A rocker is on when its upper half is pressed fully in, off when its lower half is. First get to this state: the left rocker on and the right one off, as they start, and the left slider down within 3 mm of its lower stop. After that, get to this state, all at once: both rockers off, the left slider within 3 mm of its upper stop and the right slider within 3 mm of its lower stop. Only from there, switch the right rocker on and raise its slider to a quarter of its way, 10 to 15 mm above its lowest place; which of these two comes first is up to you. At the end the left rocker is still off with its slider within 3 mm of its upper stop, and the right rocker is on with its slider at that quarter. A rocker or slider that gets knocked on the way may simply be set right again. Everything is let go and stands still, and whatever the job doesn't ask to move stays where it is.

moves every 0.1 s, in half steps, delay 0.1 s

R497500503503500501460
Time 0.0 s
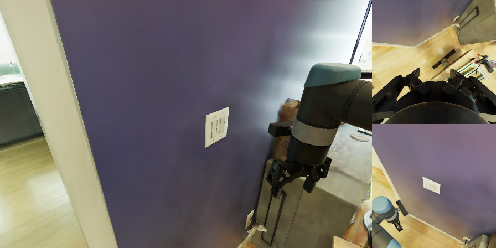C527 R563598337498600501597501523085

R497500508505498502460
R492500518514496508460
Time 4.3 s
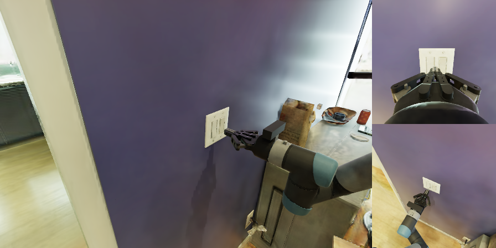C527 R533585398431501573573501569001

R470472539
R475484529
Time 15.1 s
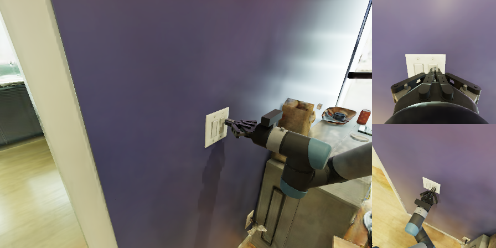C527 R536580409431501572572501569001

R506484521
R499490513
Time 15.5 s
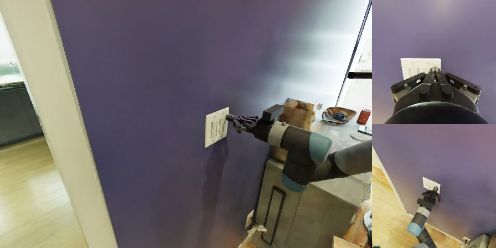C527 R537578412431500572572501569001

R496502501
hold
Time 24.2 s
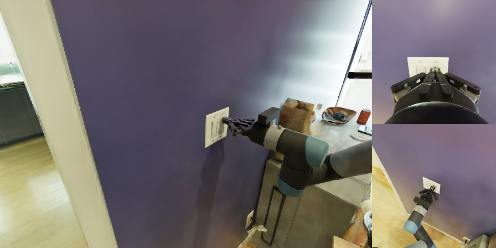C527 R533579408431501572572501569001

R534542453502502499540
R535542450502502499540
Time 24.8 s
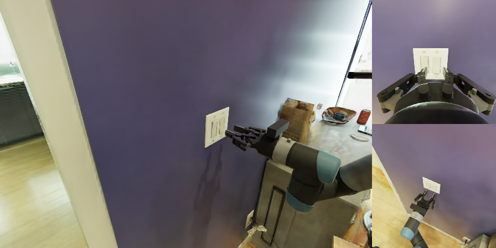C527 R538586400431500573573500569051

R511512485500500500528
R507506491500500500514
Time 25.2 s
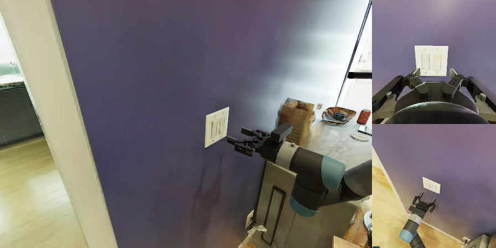C527 R540588398431500573573500569084

hold
hold
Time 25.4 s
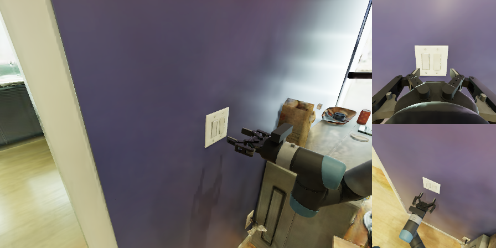C527 R540588398431500573573500569085

hold
hold
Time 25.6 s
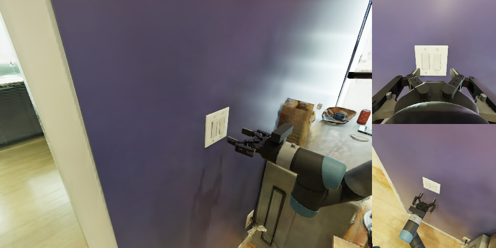C527 R540588398431500573573500569085

hold
hold
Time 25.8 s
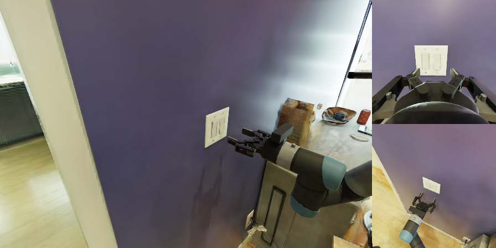C527 R540588398431501573573500569085

hold
hold
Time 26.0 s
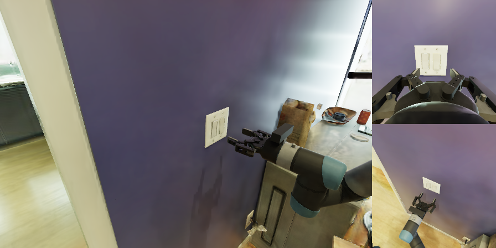C527 R540588398431501573573500569085

hold
hold
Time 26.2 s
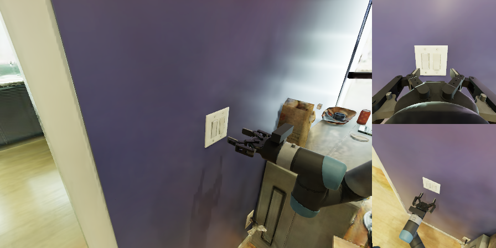C527 R540588398431501573573500569085

hold
hold
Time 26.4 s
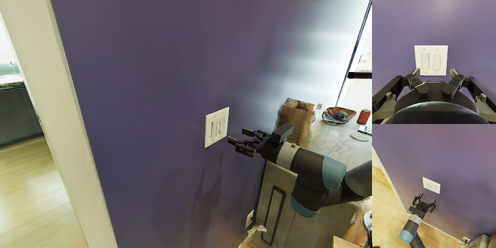C527 R540588398431501573573500569085

done
